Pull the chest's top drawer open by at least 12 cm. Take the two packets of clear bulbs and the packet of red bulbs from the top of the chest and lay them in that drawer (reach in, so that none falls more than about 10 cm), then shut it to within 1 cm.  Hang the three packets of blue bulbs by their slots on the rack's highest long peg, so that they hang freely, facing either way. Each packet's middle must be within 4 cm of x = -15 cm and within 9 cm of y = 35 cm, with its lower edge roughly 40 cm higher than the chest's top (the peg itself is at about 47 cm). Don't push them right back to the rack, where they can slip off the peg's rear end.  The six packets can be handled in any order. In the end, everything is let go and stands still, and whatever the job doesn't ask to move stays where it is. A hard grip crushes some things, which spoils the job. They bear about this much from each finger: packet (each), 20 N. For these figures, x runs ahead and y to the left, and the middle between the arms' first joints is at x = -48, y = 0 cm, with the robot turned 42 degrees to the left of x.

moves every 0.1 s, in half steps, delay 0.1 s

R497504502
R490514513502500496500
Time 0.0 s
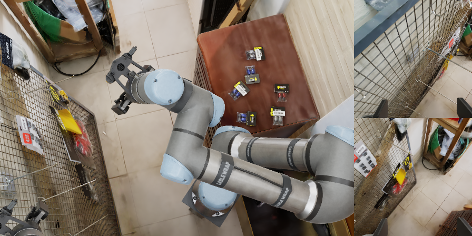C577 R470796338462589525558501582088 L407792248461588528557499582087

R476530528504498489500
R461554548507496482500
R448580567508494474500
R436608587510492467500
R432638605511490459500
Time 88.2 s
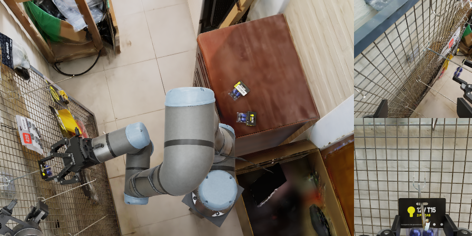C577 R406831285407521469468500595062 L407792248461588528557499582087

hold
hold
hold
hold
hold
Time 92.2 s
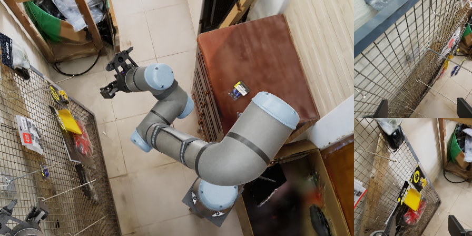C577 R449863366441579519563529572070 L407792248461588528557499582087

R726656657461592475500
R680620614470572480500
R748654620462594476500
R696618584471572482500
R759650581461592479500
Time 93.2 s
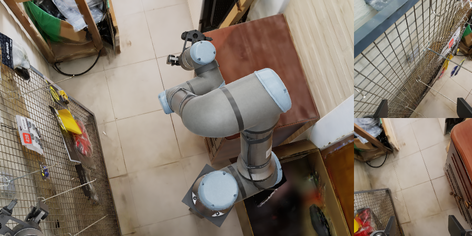C577 R513903397480595522597523490070 L407792248461588528557499582087

R727620477469576486500
R746630456466584486500
R700606458471568489500
R703608440470570487500
R686600431471566489500
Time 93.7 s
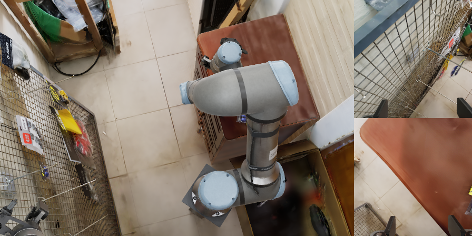C577 R546920394493599512586512450070 L407792248461588528557499582087

R666592428476560491500
R631574438480548493500
R588550453486532495500
R551530471490520497500
R525516483496510498500
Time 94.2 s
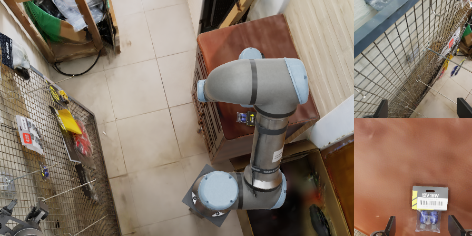C577 R568932385499600502569502428070 L407792248461588528557499582087

R511508491497506500500
R505506494
R502504496
hold
hold
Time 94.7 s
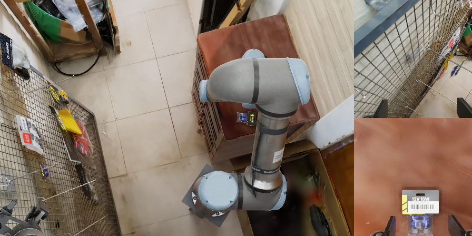C577 R571934384500600500566500425070 L407792248461588528557499582087

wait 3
R498510501
R501522502
R501534502
R501542504
R502546503
R502546503
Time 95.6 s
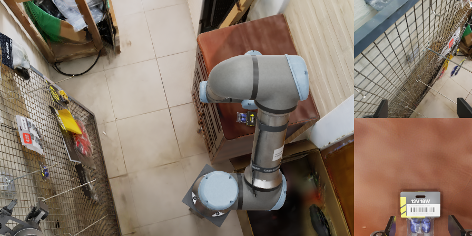C577 R571938384500600500566500425070 L407792248461588528557499582087

R502538503
R502530503
R502522503
R501514502500500500487
R501508502500500500487
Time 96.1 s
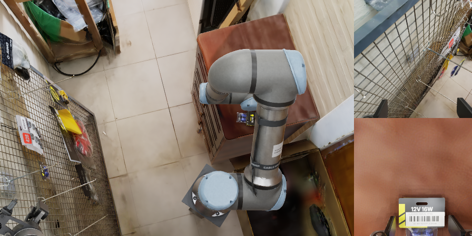C577 R571943384500600500566500425070 L407792248461588528557499582087

R501504502500500500487
hold
hold
hold
hold
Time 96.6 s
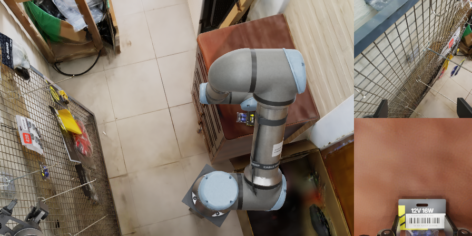C577 R571944384500600500566500425058 L407792248461588528557499582087

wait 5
R500488500
R500478500
R487452493
R474430482
R474440482
R479454486
R487472490
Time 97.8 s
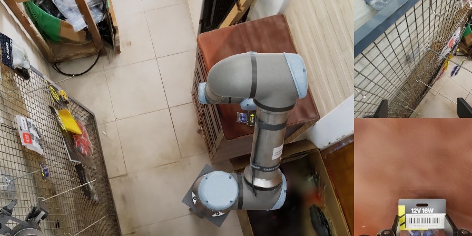C577 R569938383500600500566500425058 L407792248461588528557499582087

R494486495
R496492498
R497496500
hold
hold
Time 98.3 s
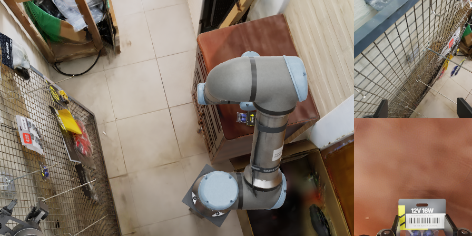C577 R568935382500600500566500425058 L407792248461588528557499582087

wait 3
R492496503502496499500
R471484515503488500500
R437462533507474502500
R390436551510456503500
R340410564514438505500
R289382570518418507500
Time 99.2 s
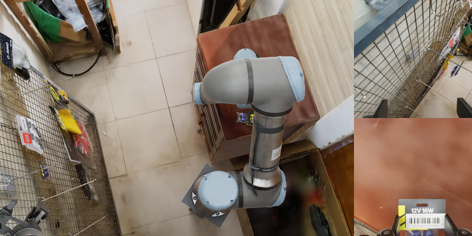C577 R561931385499600502573502432058 L407792248461588528557499582087

R323400555515432506500
R287382547518420507500
R248360529520408510500
R291384519516424508500
R248358496520408510500
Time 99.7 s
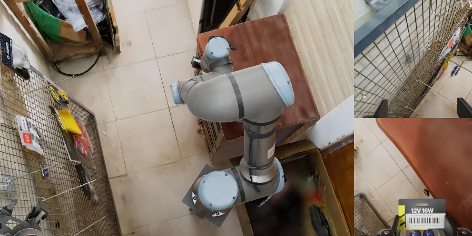C577 R531914394493599509594509467058 L407792248461588528557499582087

R311394491516432508500
R265366463520414510500
R322396465514434509500
R272362430519412511500
R325394440514432509500
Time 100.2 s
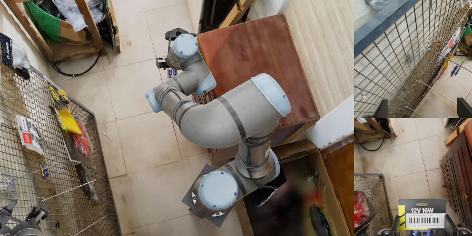C577 R498896391484598514599515509058 L407792248461588528557499582087

R281360398519410511500
R333392416514432509500
R298358370520410513500
R346390394516430511500
R319360346521410514500
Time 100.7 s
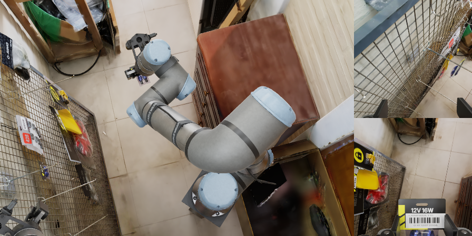C577 R469877378474596513586517549058 L407792248461588528557499582087

R365392377517432512500
R346364328519412515500
R387396362515434513500
R375370316518416517500
R380352277520404520500
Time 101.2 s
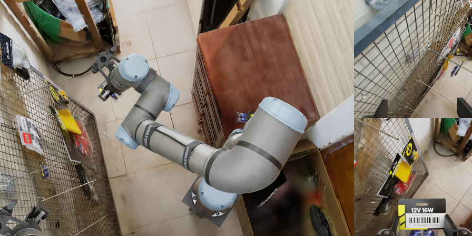C577 R446859357462592509558516580058 L407792248461588528557499582087

R406378315518420517500
R418366288520412520500
R437366279520410523500
R455394323515428519500
R470392316515426519500
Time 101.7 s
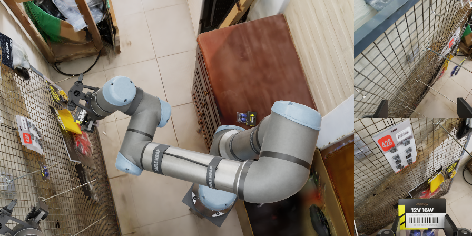C577 R432840326452588498515510598058 L407792248461588528557499582087

R483398324515428519500
R496404330515432519500
R501414350511440517500
R505436385508454514500
R506456425504470509500
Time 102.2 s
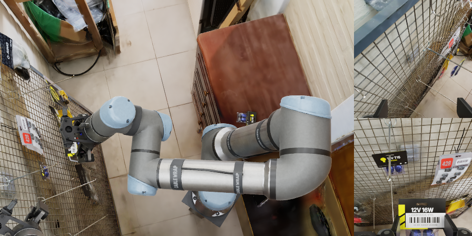C577 R429825300447583486479503598058 L407792248461588528557499582087

R504474456504482505500
R501486479502490503500
R500492490
R499496496
R499496498
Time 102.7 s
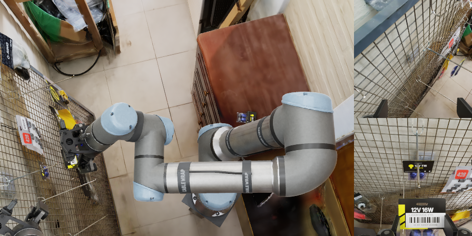C577 R430821293446582482469500595058 L407792248461588528557499582087

hold
hold
hold
hold
hold
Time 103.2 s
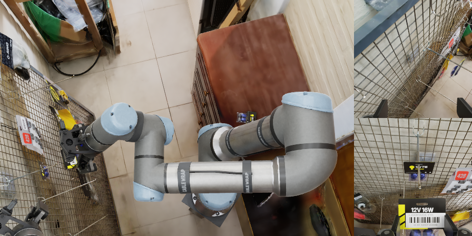C577 R430820293446582482468500595058 L407792248461588528557499582087

hold
R489506496
R480510493
R469512489
R460514488
R456514486
R463512488
R473514491
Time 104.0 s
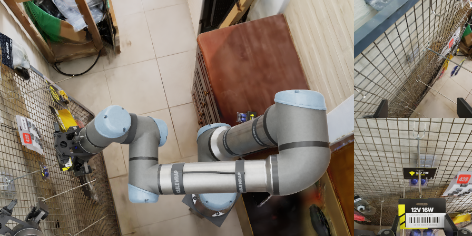C577 R425822291446582482468500595058 L407792248461588528557499582087

R481516495
R488516497
R490518497498500501500
R493522498498500504500
R495522496496500508500
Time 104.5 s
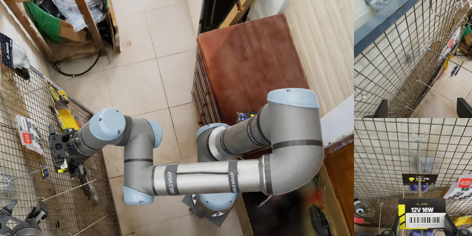C577 R422824290445582482468500595058 L407792248461588528557499582087

R495520496494500515500
R493520498493502520500
R492518499491502527500
R490518497489500531500
R490516497488500534500
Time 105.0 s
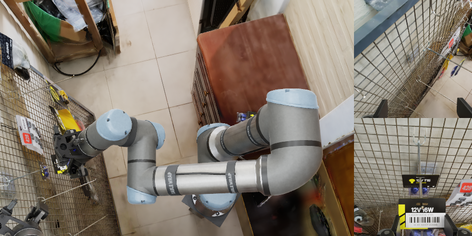C577 R421827290439576479468500595058 L407792248461588528557499582087

R489516496488500537500
R488514497488500537500
R486512495488500537500
R484510495488500537500
R482508493488500537500
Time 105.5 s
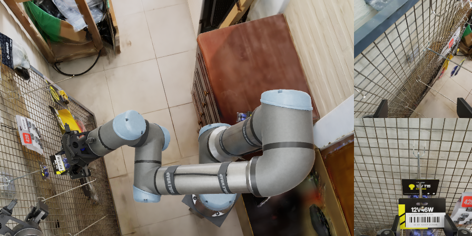C577 R419829289425562475468500595058 L407792248461588528557499582087

R484508495489500531500
R485506494489500529500
R485506494491500524500
R485506494493500523500
R486506495491502522500
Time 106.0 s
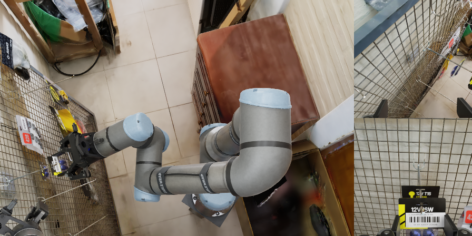C577 R416829288416547472468500595058 L407792248461588528557499582087

R486506495493502520500
R489504496493502518500
R490504497495500516500
R492504496495500514500
R492504496495500514500
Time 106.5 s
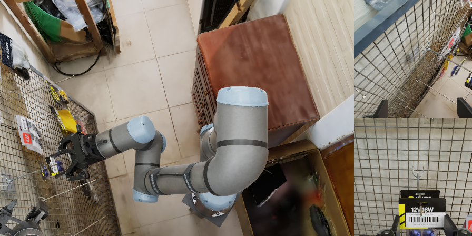C577 R413830288412537471468500595058 L407792248461588528557499582087

R493504498496500511500
R493504498496500511500
R493504498496500511500
R493504498497500510500
R493504498497500510500
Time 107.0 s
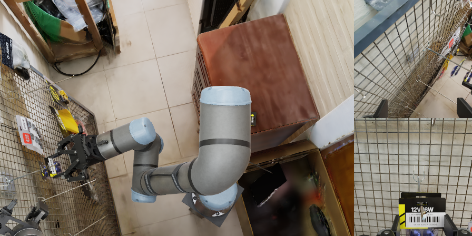C577 R412830287410530470468500595058 L407792248461588528557499582087

R496504498497500510500
R495504496497500510500
R495504496496500508500
R495504496494500509500
R495504496494500509500
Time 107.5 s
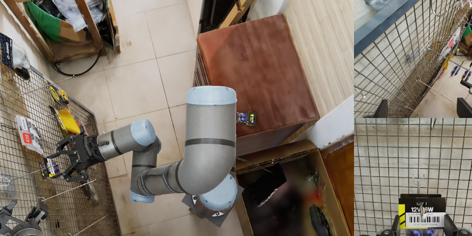C577 R411830287408525469468500595058 L407792248461588528557499582087

R495502496496500508500
R496502498498500507500
hold
hold
hold
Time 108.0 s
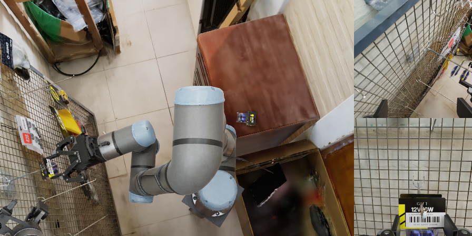C577 R410831286407521469468500595058 L407792248461588528557499582087

hold
hold
hold
hold
R500500500500500500512
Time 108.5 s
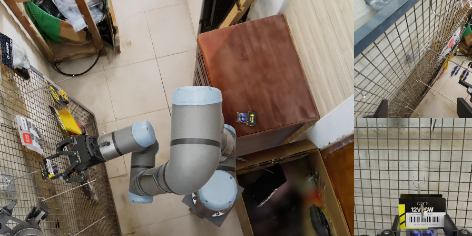C577 R410831286407520469468500595058 L407792248461588528557499582087

R500500500500500500512
R500500500500500500512
R500500500500500500512
hold
hold
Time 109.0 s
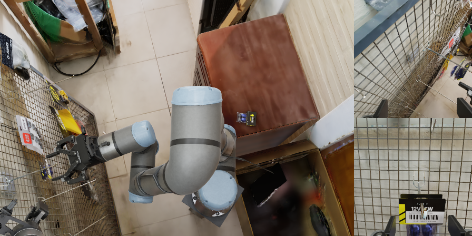C577 R410831286407520469468500595070 L407792248461588528557499582087

hold
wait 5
R523476507505500484500
R547452515511500469500
R568430523516500455500
R585416528519500445500
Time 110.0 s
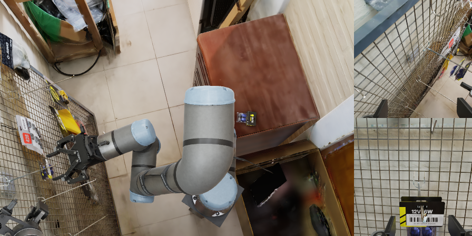C577 R412828287408526469468500595070 L407792248461588528557499582087

R571432524514500456500
R556450517511500469500
R540468512507500480500
R523484507504500489500
R512492506
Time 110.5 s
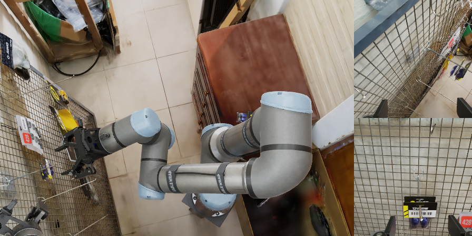C577 R420819290416545471468500595070 L407792248461588528557499582087

R505496504
R502498503
hold
hold
hold
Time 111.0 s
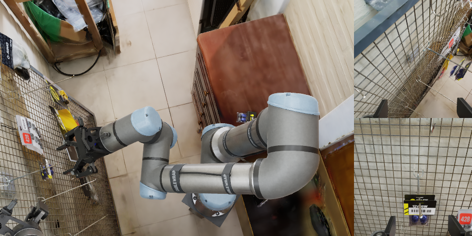C577 R422819290416547472468500595070 L407792248461588528557499582087

R498504507497504500500
R498516527494510495500
R501536557489522489500
R506560596480536480500
R515586637472552473500
R529612677464568467500
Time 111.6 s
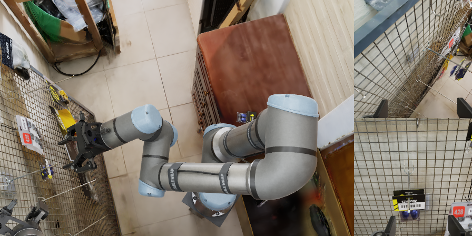C577 R421822296416549477476505597070 L407792248461588528557499582087

R550638714455584461500
R547612673464570470500
R572628692457580467500
R602646712452592466500
R590620670459576473500
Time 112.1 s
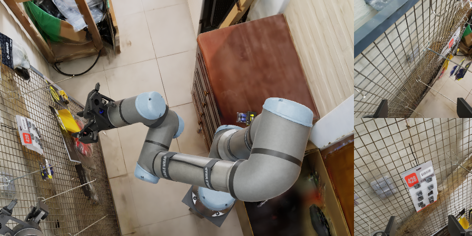C577 R427839324421561497516525595070 L407792248461588528557499582087

R626642694453592471500
R667660705445606471500
R644632665456588478500
R688652673449604476500
R646614622462578484500
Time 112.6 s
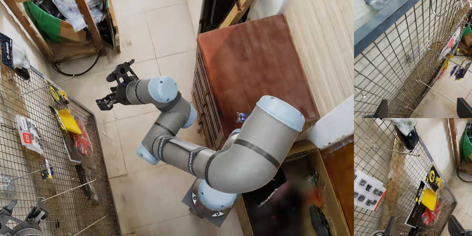C577 R446860354434574516562540568070 L407792248461588528557499582087

R694636631454598482500
R652604593465574487500
R706632602456596486500
R662602573466574488500
R717628573457598487500
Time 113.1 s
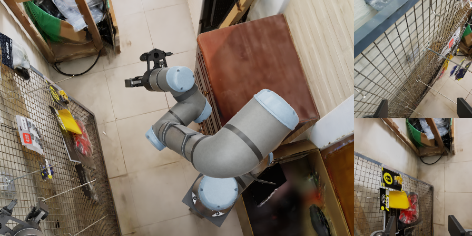C577 R472878373451583526587544524070 L407792248461588528557499582087

R764650562452616486500
R722624544459598489500
R759640523456612488500
R692602507467584493500
R724616487464598492500
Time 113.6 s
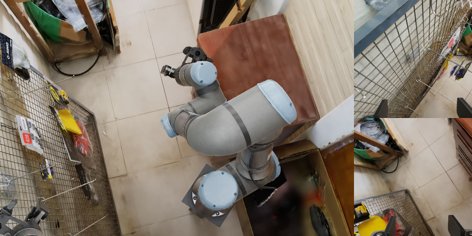C577 R506897382471592527587538468070 L407792248461588528557499582087

R750626462458612492500
R703604463467592493500
R721610439464602492500
R722612415464606492500
R672588426471584495500
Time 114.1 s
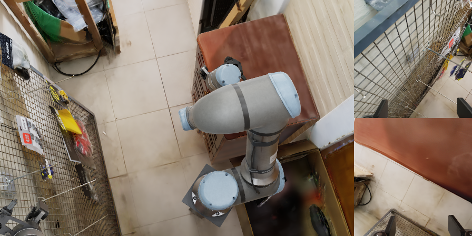C577 R539913379487597520559524423070 L407792248461588528557499582087

R673590407471588495500
R665584396471586495500
R658582387471586495500
R642576386474580495500
R615564397476568495500
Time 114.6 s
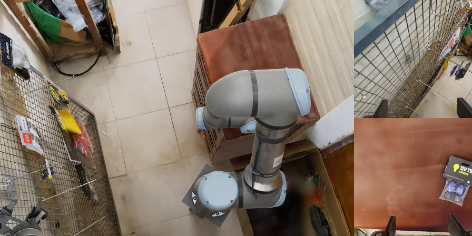C577 R566927366497600509518509402070 L407792248461588528557499582087

R582546420483550498500
R551530445489534499500
R529518465493520498500
R513510480496510498500
R506506488
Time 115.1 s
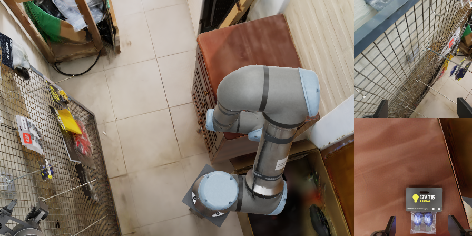C577 R578933355500600501493501400070 L407792248461588528557499582087

R502504493
R501502494
R499502496
hold
hold
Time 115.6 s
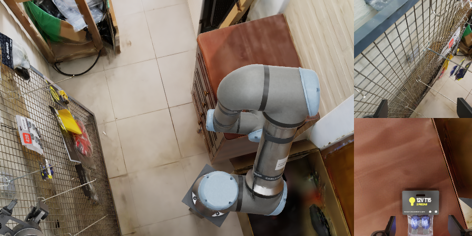C577 R579934354500600500491500400070 L407792248461588528557499582087

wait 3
R500512503
R500524503
R501534502
R501542504
R502544503
